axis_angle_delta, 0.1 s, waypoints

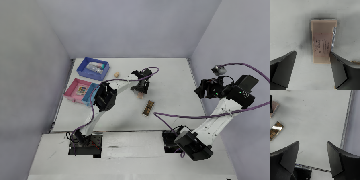R 209 -391 300, 80 16 -57, 20 -98 1, 61. L 358 -58 32, 33 -6 -94, -31 -95 -5, 73. Camera -125 2 855, 52 -3 -86, -3 -100 2

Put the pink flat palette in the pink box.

right position: 0.0 0.0 0.0; rotation: -0.14 0.79 -0.59 0.4; gripper: 6.2
left position: 1.2 -2.0 2.2; rotation: -0.77 -0.63 -0.03 6.4; gripper: 7.2
